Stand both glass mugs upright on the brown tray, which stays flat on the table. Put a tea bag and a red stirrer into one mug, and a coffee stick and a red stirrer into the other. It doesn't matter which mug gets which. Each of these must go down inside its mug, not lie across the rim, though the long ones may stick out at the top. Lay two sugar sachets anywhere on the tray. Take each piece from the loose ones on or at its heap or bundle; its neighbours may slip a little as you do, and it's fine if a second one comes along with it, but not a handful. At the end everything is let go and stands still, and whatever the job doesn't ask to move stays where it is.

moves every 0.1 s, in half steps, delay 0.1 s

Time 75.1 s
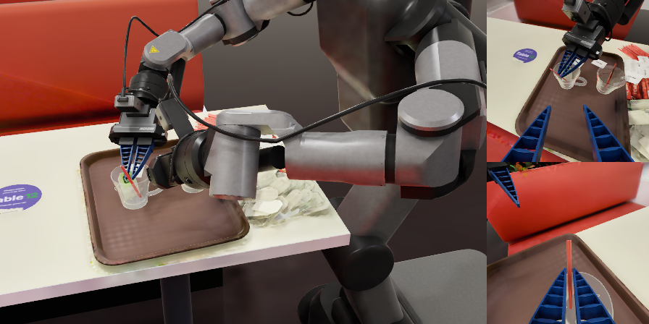C532 R441662489491546412401508514023e493612596 L462644469451553569581499559046e559595409

hold
R501492509
R501482515
R502460526
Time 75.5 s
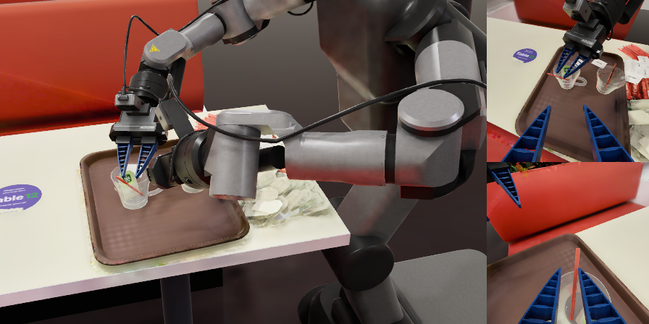C532 R441661491491546412401508514025e493611598 L462644469451553569581499559046e559595409

R504442533
R503442530
R503450522
R503472511
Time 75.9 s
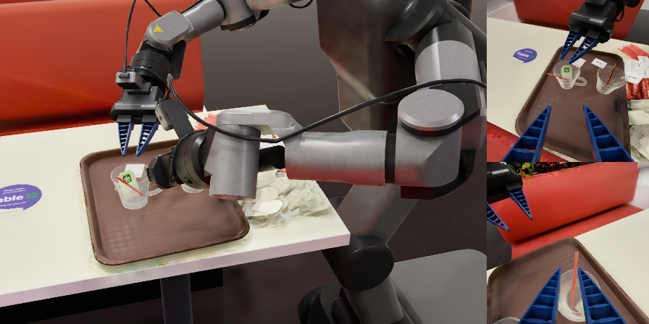C532 R442650497491546412401508514025e493606605 L462644469451553569581499559046e559595409

R501490504
hold
hold
R508502520505494504500
R516504539509488505500
